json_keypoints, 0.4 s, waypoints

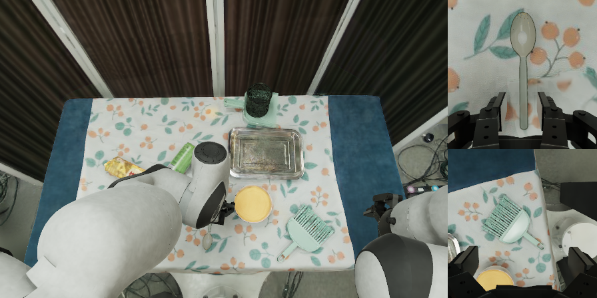R 331 -248 315, 1 1 -100, -100 2 -1, 85. L 367 94 42, -22 0 -97, -2 100 0, 31. Camera 221 25 911, 39 7 -92, 17 -98 -1
{"right": {"points": [329.6, -249.7, 434.5, 383.8, -248.9, 315.3, 278.8, -246.9, 313.8]}, "left": {"points": [394.2, 94.6, 159.4, 367.0, 119.5, 42.5, 367.9, 69.0, 42.4]}}

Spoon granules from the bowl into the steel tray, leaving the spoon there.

{"left": {"points": [392.5, 96.0, 134.5, 365.0, 121.2, 17.7, 365.9, 70.5, 17.6]}}
